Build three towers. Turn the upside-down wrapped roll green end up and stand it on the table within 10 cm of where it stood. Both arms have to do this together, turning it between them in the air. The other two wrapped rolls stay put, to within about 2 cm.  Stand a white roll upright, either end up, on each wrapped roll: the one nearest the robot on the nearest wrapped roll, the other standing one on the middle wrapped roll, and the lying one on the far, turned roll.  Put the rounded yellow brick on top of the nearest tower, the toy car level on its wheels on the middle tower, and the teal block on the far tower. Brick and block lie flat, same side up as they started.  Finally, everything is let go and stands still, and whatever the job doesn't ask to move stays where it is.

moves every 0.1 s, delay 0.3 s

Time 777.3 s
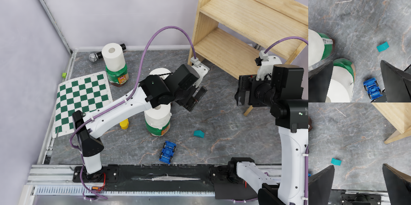C560 R580654345498566575600498505077 L532670351552570548567501426074

L519536467487523505495
L514538463485523506493
L510541460484523507493
L507538466485519507495
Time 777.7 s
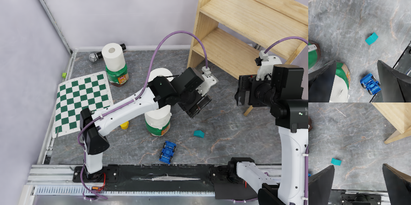C560 R580654345498566575600498505077 L539677344558576529548496412064

L505543462484521509500
L502547459482523510500
L500550456481526510500
L499553454480528510500
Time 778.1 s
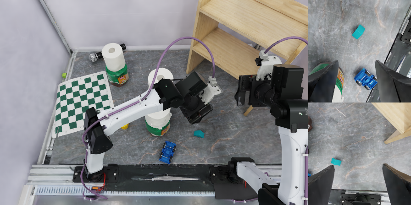C560 R580654345498566575600498505077 L541683337559580512534489406057

L499553460483530508500
L500551467486531506500
L502548480492532502500
L505544491496531499500
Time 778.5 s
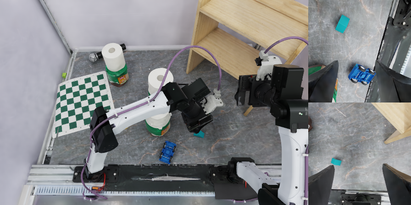C560 R580654345498566575600498505077 L542693329553584492516480403057

L508539504502529496500
L511534511505526494500
L511526513504520493500
L512519516504516492500
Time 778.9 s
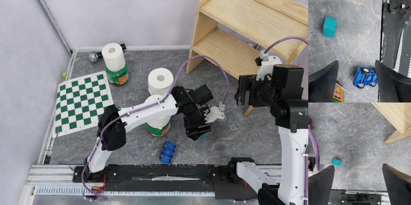C560 R580654345498566575600498505077 L543703326547585476491478403057

L512515514504513493500
L512515512503512493500
L512515510502510495500
L511515509501509495500
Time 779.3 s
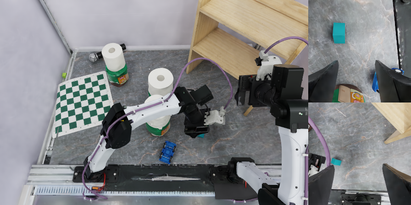C560 R580654345498566575600498505077 L544709331546585476474487404057

L509514506500507497500
L508513506500506497500
L508512506500506497500
L508513507500505497500
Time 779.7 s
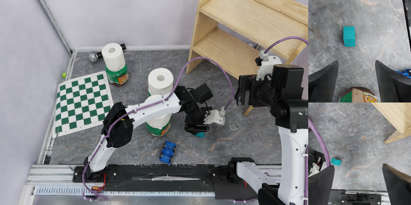C560 R580654345498566575600498505077 L546710335549584478465495406057

L507513507500505498500
L506513505499504498500
L505513502498503499500
L504513501497502500500
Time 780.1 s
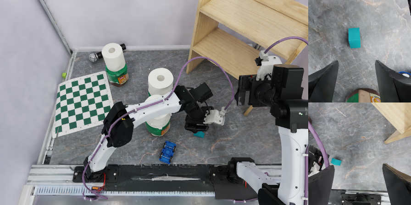C560 R580654345498566575600498505077 L547710336550584479462499407057

L503513500496502500500
L503513500496502501500
L503512499496501501500
L503506497496501500500
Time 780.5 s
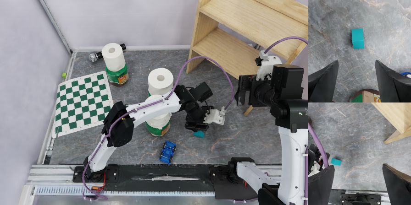C560 R580654345498566575600498505077 L548710337551584479461501408057

L501500495497501499500
L501496496
L501496497
L500497499
